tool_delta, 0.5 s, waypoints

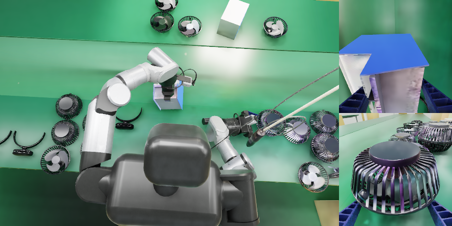R 486 1235 375, 96 22 17, 18 0 -98, 100. L 7 1115 503, 14 99 -1, -6 0 -100, 78. Camera 1271, 0 94 34, 100 0 0

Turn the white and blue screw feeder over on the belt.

R500500500500500500499 L520498515500498500460
